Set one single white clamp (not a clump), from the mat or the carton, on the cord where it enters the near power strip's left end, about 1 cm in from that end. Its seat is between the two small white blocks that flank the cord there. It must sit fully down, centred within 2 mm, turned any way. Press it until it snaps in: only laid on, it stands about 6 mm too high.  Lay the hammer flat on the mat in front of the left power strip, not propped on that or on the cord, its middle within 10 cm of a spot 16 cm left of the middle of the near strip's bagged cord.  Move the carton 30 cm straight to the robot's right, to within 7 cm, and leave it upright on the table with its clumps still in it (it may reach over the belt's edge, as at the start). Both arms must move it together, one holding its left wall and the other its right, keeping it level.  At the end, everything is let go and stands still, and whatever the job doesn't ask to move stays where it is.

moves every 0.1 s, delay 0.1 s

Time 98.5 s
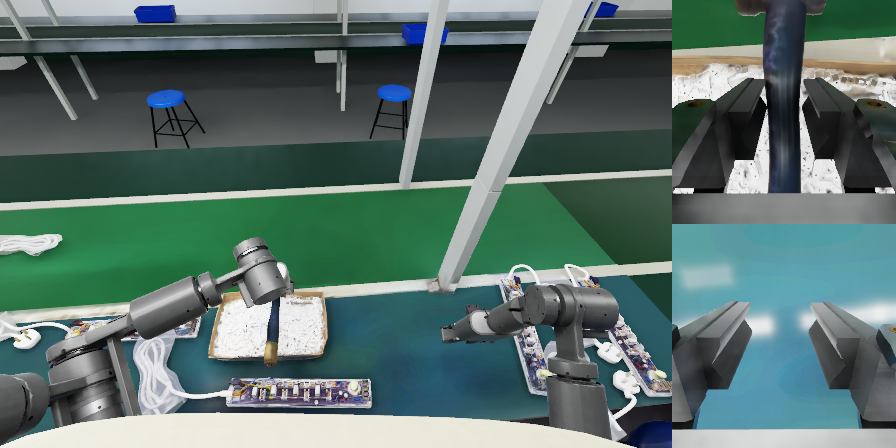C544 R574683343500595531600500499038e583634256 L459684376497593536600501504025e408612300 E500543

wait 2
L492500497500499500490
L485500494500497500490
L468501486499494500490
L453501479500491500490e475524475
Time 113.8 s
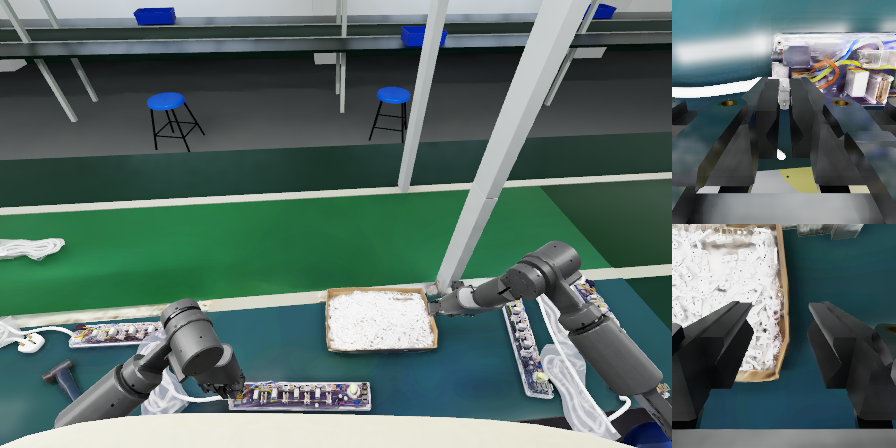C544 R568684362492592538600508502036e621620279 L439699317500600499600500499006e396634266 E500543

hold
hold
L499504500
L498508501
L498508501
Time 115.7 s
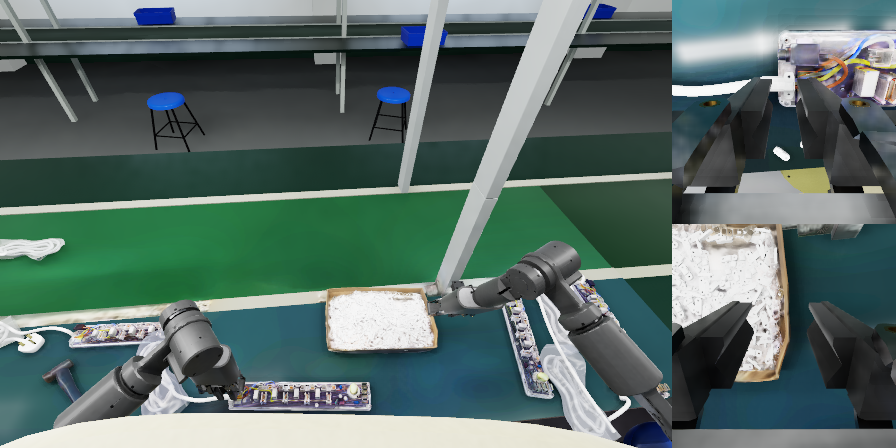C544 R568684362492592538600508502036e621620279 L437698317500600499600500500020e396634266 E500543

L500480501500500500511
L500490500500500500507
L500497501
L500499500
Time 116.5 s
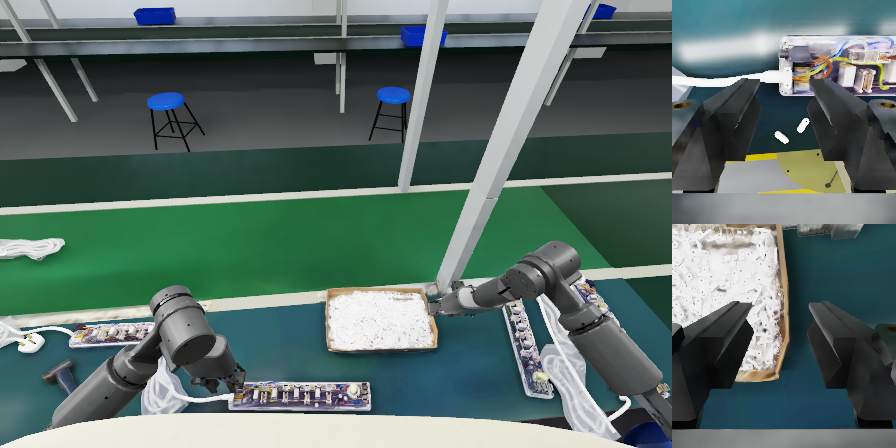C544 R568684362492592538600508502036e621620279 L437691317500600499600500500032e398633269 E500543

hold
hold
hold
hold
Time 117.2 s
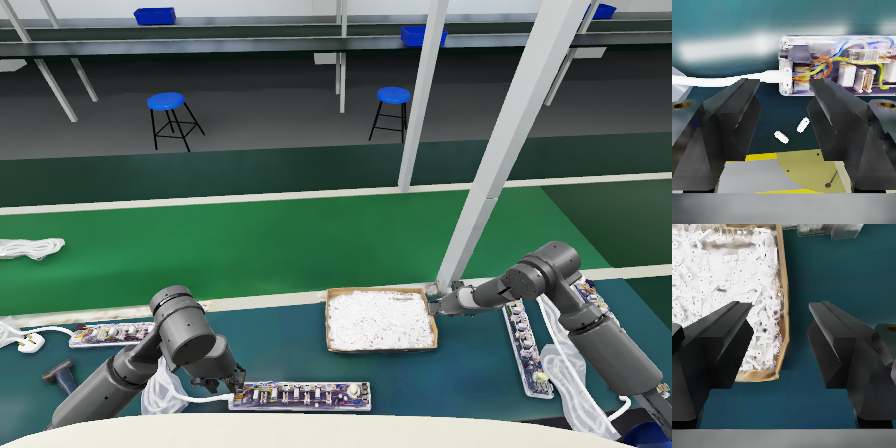C544 R568684362492592538600508502036e621620279 L437690317500600499600500500032e398633269 E500543

done
